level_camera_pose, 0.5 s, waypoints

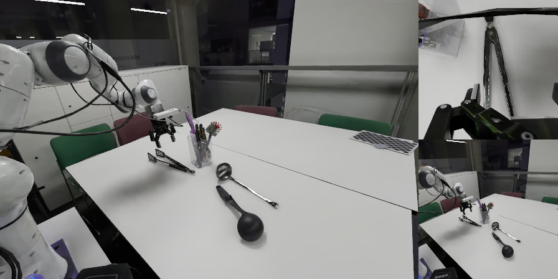R -254 446 935, 24 95 -22, -66 -1 -75, 88. Camera 587, -3 42 91, 100 6 0
R437611484524595478434499425088

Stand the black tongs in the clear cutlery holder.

R427633497537588472440500420088
